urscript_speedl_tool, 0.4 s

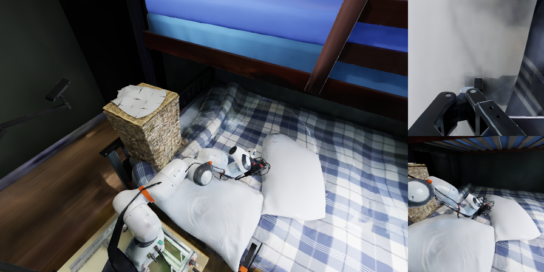R 436 1208 808, 72 69 1, -69 72 -2, 57. Camera 1258, 0 72 69, 100 0 0

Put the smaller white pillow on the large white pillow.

speedl(in_tool([0.019, -0.028, 0.032, 0.14, 0.00, 0.01]), a=5)
rq_move(96)
